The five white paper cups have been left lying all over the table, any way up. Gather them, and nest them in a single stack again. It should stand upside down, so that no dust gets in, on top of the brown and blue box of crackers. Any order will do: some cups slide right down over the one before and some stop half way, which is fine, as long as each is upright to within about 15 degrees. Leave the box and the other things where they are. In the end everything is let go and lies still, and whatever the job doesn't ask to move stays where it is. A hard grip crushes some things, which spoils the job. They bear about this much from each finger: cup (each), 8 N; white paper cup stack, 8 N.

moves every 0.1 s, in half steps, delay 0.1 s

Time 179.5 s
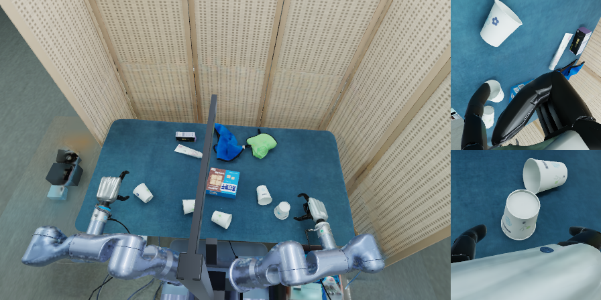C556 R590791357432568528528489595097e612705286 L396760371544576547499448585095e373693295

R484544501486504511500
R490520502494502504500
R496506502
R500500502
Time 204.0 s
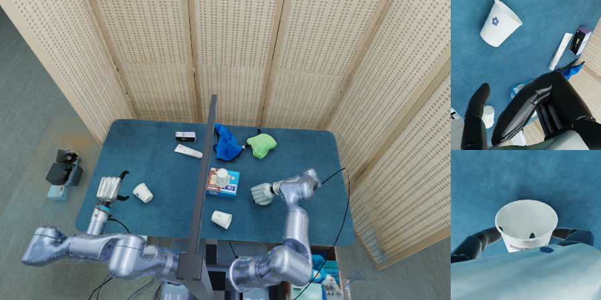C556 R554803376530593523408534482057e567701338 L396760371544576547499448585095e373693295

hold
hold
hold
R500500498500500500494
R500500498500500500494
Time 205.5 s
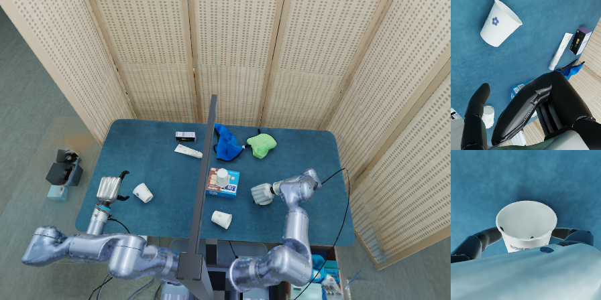C556 R554803376530593522408534482055e567700338 L396760371544576547499448585095e373693295

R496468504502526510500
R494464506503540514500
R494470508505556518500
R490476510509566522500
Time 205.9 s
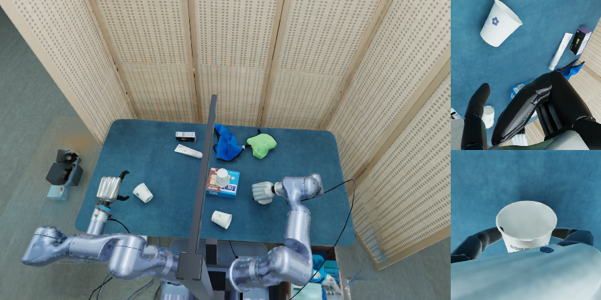C556 R553797376527595517404526503055e569693338 L396760371544576547499448585095e373693295

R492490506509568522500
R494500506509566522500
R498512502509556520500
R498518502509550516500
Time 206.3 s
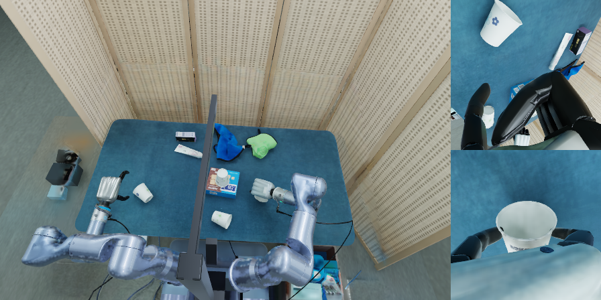C556 R551795377519597515412511546055e574689336 L396760371544576547499448585095e373693295

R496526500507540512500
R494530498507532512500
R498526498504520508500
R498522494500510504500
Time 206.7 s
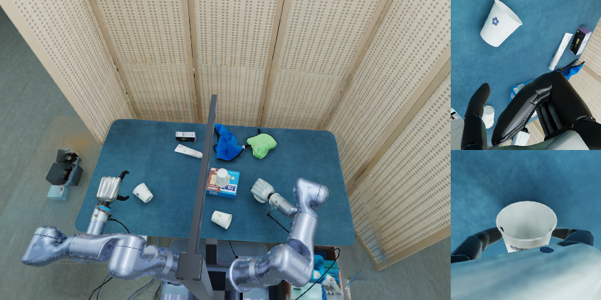C556 R551800378516597516426501567055e578697334 L396760371544576547499448585095e373693295

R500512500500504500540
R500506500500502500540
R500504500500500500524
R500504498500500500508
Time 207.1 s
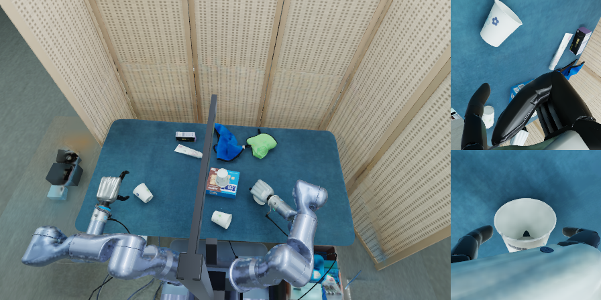C556 R551802378516598516428500569084e578700334 L396760371544576547499448585095e373693295

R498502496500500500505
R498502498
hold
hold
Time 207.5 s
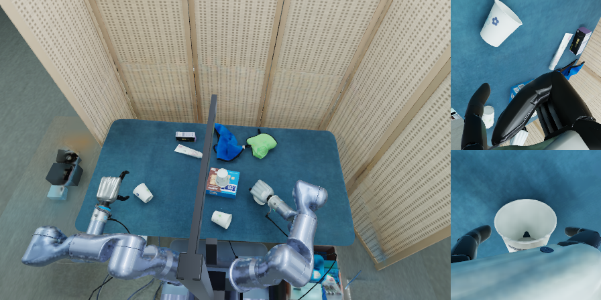C556 R551802377516598516428501569087e578699334 L396760371544576547499448585095e373693295

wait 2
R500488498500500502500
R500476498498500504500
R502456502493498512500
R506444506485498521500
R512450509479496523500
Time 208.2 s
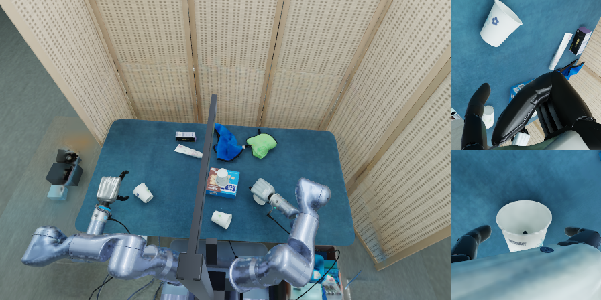C556 R550796377507599510428498570087e579695334 L396760371544576547499448585095e373693295

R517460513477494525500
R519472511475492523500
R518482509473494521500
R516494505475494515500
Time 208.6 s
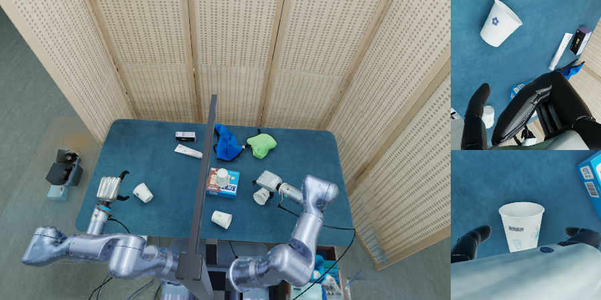C556 R551789379486599491428496569087e582688332 L396760371544576547499448585095e373693295

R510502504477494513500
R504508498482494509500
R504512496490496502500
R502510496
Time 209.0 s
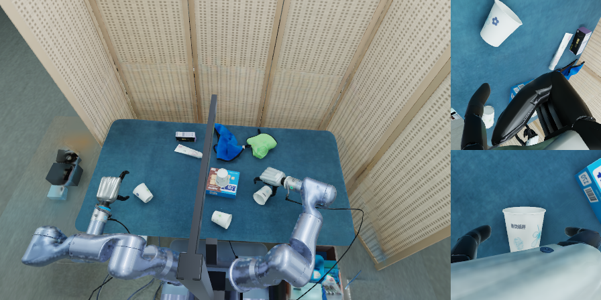C556 R553788380477594477426499567088e582692332 L396760371544576547499448585095e373693295

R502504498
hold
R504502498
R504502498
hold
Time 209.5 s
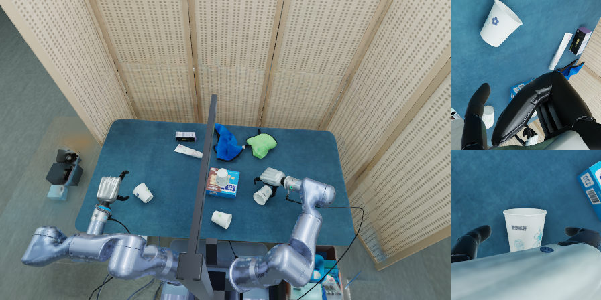C556 R553789380477594475426500567088e581693332 L396760371544576547499448585095e373693295

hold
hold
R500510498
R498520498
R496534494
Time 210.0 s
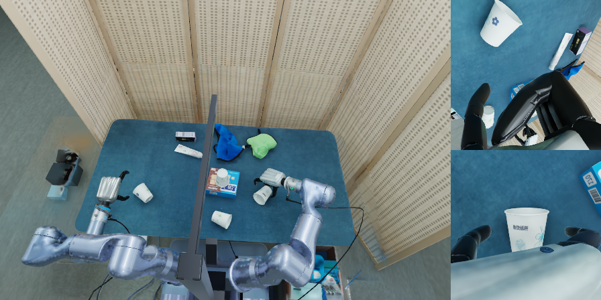C556 R553790380477594475426500567088e582693332 L396760371544576547499448585095e373693295

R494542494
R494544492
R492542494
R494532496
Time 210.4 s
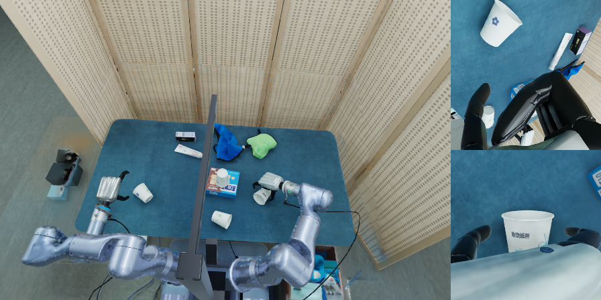C556 R552798378478594475426500567088e582701332 L396760371544576547499448585095e373693295

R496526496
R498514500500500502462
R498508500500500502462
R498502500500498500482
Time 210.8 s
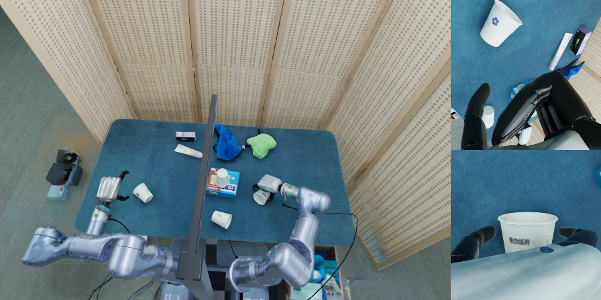C556 R552803378477594475426500567065e582706331 L396760371544576547499448585095e373693295

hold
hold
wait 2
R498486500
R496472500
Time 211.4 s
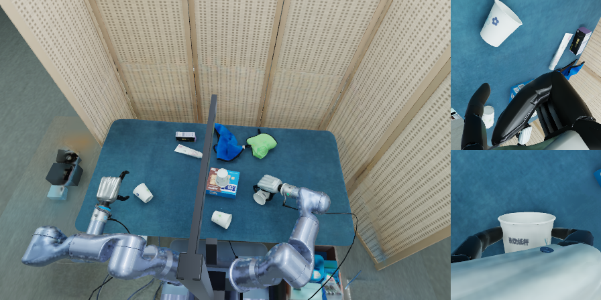C556 R552803378477594474425500566055e582705331 L396760371544576547499448585095e373693295

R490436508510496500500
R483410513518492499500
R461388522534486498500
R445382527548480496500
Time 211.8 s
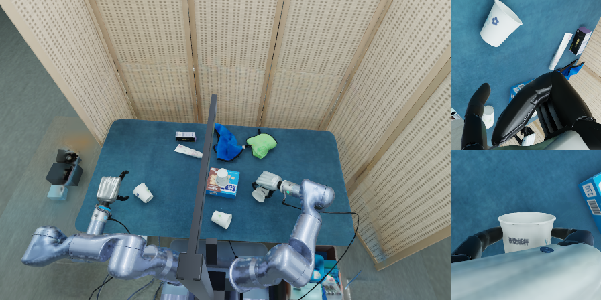C556 R548790378480596482422495562055e581694332 L396760371544576547499448585095e373693295

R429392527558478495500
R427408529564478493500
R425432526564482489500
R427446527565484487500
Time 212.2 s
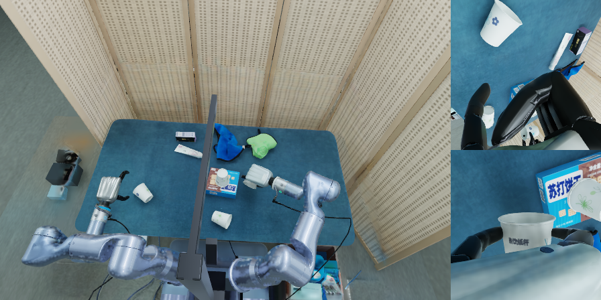C556 R535771383487597522412478542055e581683332 L396760371544576547499448585095e373693295

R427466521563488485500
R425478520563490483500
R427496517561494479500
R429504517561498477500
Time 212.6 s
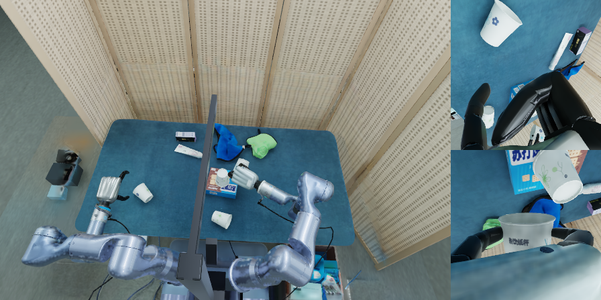C556 R520764389496575566405477521055e577689334 L396760371544576547499448585095e373693295

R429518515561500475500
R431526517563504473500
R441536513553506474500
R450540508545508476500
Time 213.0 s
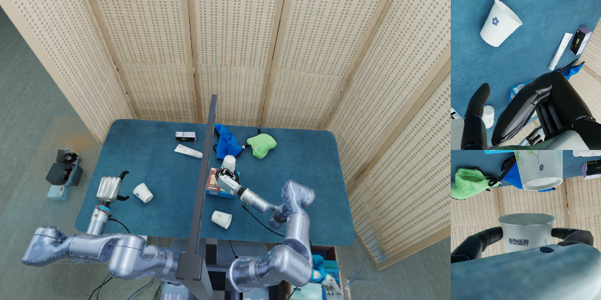C556 R507766393509536593401490513055e569707336 L396760371544576547499448585095e373693295

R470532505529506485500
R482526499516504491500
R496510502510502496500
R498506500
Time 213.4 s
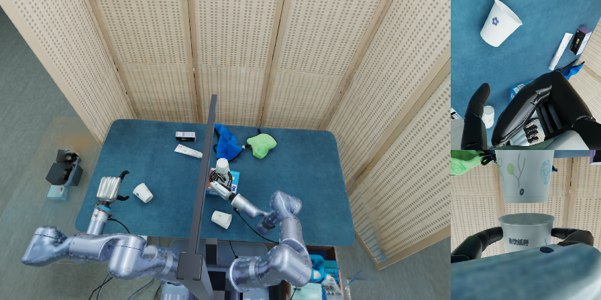C556 R501771394515515598401498515055e562720333 L396760371544576547499448585095e373693295

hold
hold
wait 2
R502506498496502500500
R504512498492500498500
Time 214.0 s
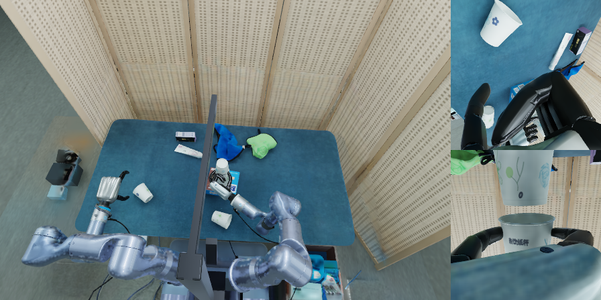C556 R501772394515515598401498515055e561721332 L396760371544576547499448585095e373693295

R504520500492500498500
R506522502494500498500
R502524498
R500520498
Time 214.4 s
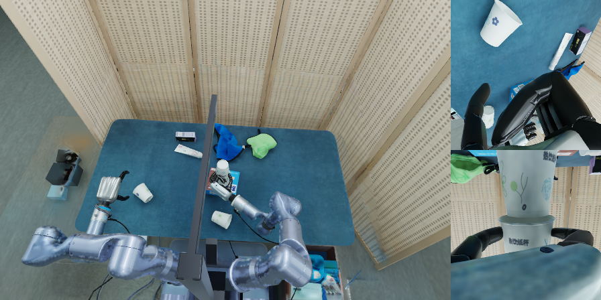C556 R502776394515520597401499516055e562721332 L396760371544576547499448585095e373693295

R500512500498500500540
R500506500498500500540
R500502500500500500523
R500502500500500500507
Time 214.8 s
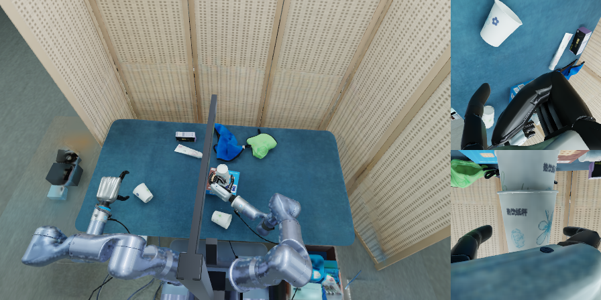C556 R502778394515520597401499515085e561723331 L396760371544576547499448585095e373693295

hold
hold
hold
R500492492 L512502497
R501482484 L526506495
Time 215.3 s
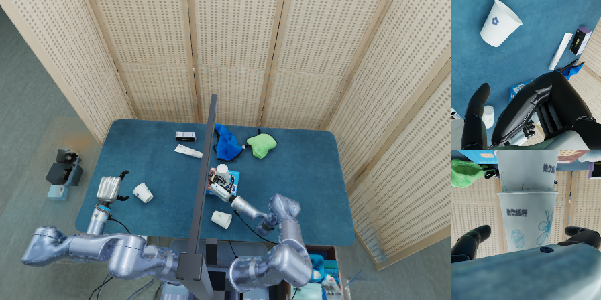C556 R501778393515521597401499515088e562722332 L396760371544576547499448585095e373694295

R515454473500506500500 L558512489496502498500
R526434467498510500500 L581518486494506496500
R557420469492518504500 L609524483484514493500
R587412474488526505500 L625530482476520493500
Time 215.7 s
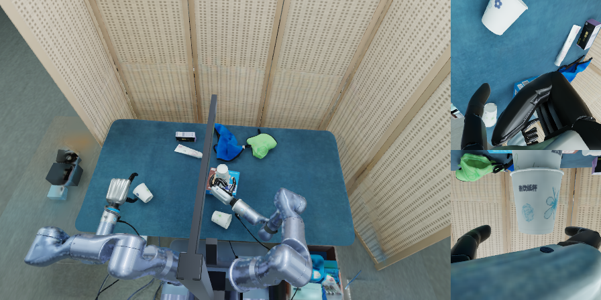C556 R505769386519523595402500519088e567715334 L408763369545578544502451587095e374695296

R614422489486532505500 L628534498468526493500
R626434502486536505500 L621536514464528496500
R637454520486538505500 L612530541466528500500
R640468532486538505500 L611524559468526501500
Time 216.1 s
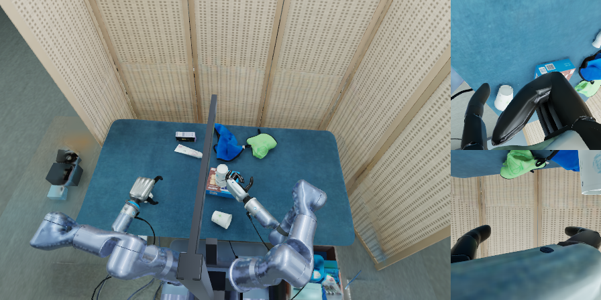C556 R526756384538534586408500540088e579701333 L431771370552584517515472595095e377692308

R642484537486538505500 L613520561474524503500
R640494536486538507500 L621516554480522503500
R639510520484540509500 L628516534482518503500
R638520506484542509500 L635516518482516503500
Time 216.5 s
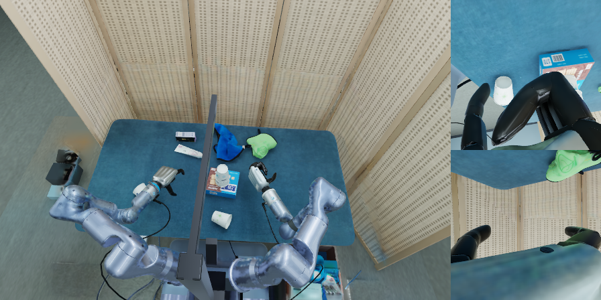C556 R554754390556546569422501563088e588690328 L452776381550586494529490595095e388688327

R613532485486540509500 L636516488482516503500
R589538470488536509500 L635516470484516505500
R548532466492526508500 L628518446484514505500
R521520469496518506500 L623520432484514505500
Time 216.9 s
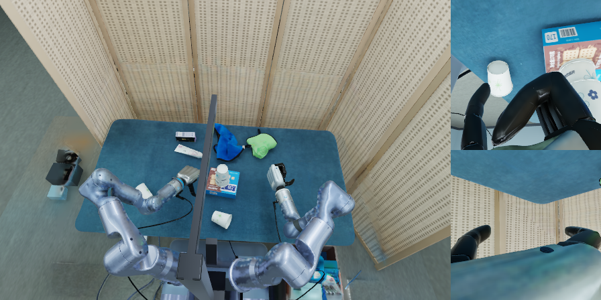C556 R575760386568555548441503581088e593689324 L477780379545587479537503593095e405688341

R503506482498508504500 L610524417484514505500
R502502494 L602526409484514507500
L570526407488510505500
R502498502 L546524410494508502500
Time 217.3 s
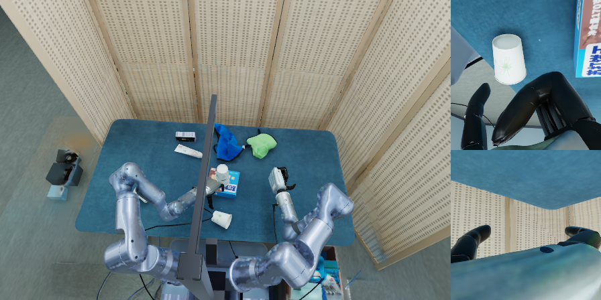C556 R576762383569558543445503584088e594692323 L497785364539586466544515589095e424692348

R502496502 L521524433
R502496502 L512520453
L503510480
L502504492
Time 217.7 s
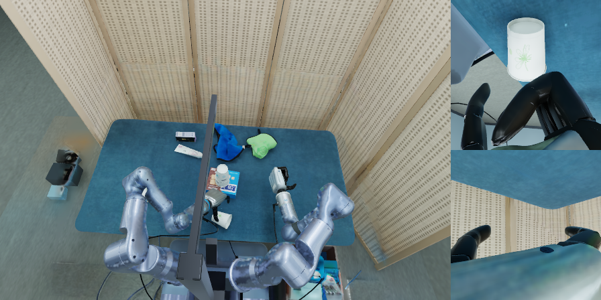C556 R576762383570558543445503584088e594692323 L501789352538585464546517587095e431699349

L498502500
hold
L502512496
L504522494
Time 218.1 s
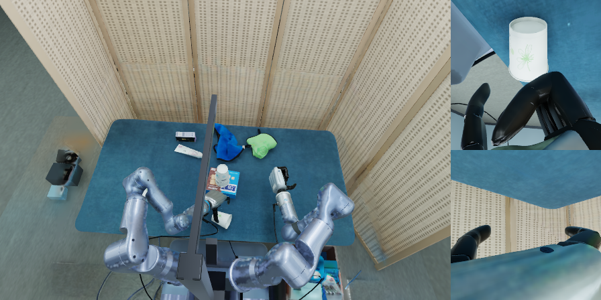C556 R576762383570557543446503584088e594691323 L501789352538585464546516587095e431701349

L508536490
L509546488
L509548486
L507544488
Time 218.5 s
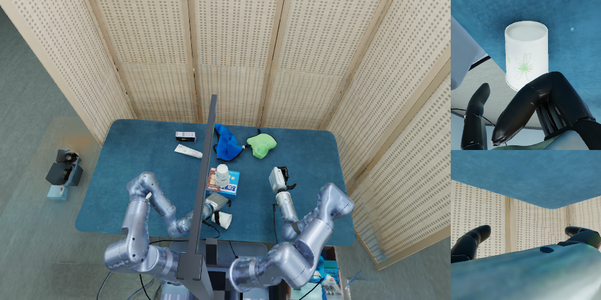C556 R576762383570557543446503584088e594691323 L503796350538585464546516587095e433707347

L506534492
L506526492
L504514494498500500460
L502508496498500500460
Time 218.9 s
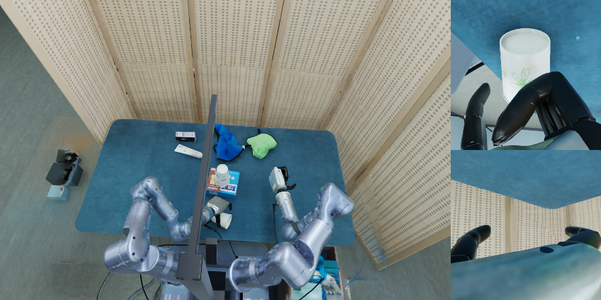C556 R576762383570557543446503584088e594691323 L504802349538585464546517587085e435712346

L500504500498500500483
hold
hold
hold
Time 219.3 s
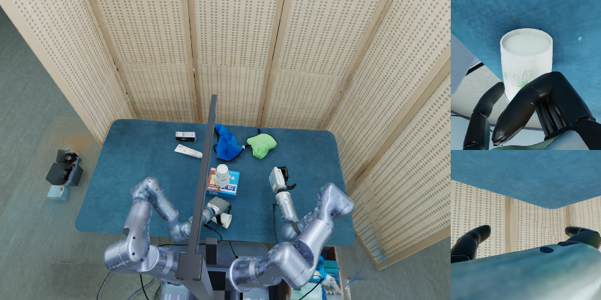C556 R576762383570557543446503584088e594691323 L504803348537585463546517587057e435712346

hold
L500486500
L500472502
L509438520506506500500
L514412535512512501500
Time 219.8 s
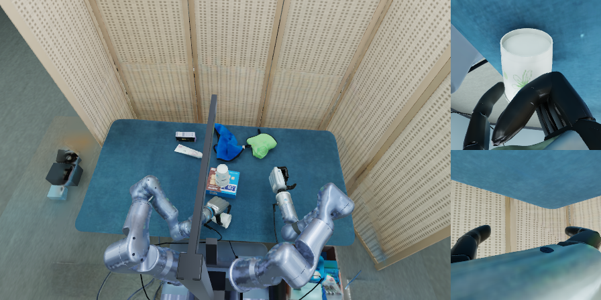C556 R576762383570557543446503584088e594691323 L504801348537585462546519587057e435710346

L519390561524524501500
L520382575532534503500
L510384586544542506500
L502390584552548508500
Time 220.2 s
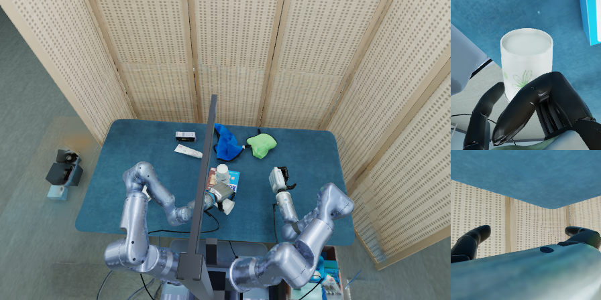C556 R576762383570557543446503584088e594691323 L507779360528592472562505578057e432690349

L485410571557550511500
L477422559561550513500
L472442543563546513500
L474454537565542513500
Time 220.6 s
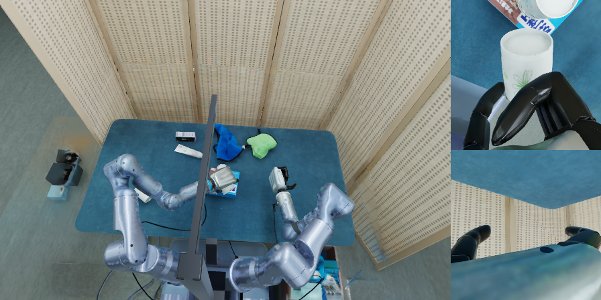C556 R576762383570557543446503584088e594691323 L506761373517598504586483547057e423676347

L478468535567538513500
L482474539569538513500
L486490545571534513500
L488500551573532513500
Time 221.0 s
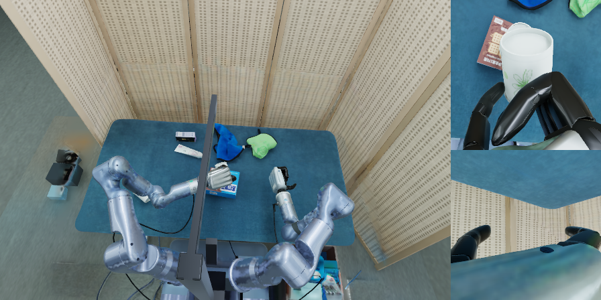C556 R576762383570557543446503584088e594691323 L503754380515587547597478510057e417679346

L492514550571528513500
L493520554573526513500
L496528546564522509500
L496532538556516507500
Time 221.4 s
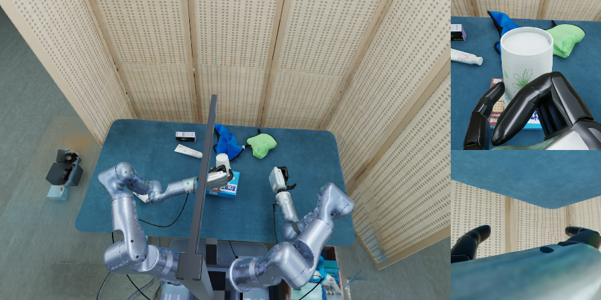C556 R576762383570557543446503584088e594691323 L501756391521555581598490481057e418690347

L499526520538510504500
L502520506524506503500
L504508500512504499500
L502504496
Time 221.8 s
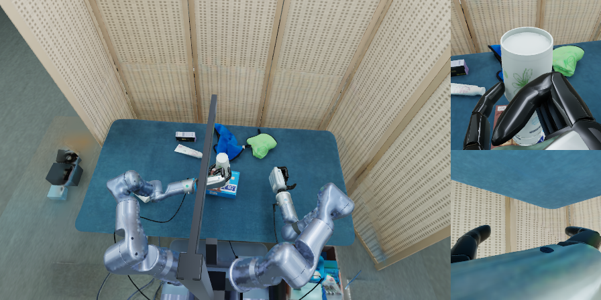C556 R576762383570557543446503584088e594691323 L500760395525534591596499474057e420702346

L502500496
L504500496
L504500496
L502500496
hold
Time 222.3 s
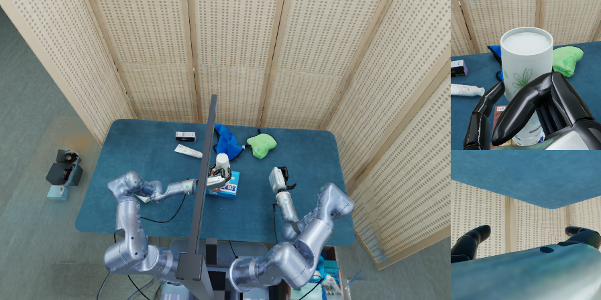C556 R576762383570557543446503584088e594691323 L500760395526533591596499473057e420703346

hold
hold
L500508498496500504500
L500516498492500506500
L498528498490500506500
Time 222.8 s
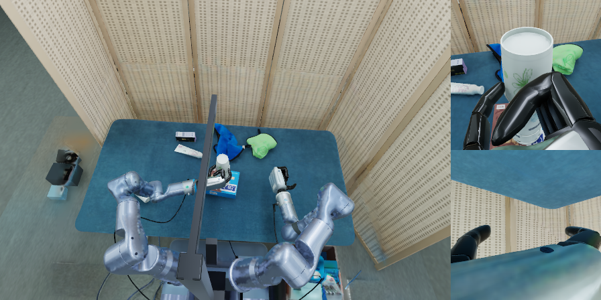C556 R576762383570557543446503584088e594691323 L501762395526535590596499473057e420703346

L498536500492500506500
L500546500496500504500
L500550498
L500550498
